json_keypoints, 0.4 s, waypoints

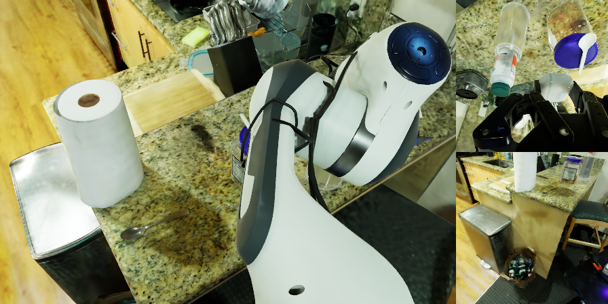R 650 -210 322, 59 2 -81, -6 100 -1, 45. Camera 150 -5 825, 64 -4 -77, -7 -100 0
{"arm": {"points": [579.3, -212.8, 418.5, 652.1, -242.3, 322.2, 648.2, -177.6, 321.2]}}

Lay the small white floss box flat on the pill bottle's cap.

{"arm": {"points": [626.3, -266.4, 437.1, 694.2, -277.6, 338.1, 693.7, -252.9, 338.0]}}
